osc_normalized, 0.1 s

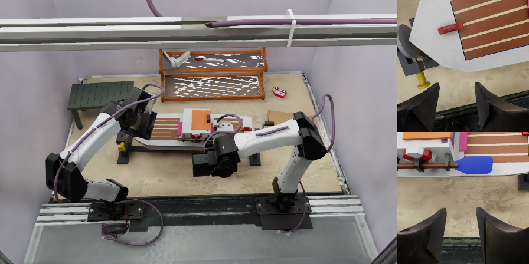R 122 -59 184, 88 5 -47, 1 -100 -9, 45. L 209 209 198, 57 -11 -81, -29 -95 -8, 49. Camera -638 29 1172, 66 -2 -75, -4 -100 0

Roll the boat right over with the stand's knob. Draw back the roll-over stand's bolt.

[0.023, -0.042, 0.006, 0.048, 0.033, -0.045, -0.03, 0.009, 0.081, -0.014, -0.019, 0.020, 0.067, -0.15]
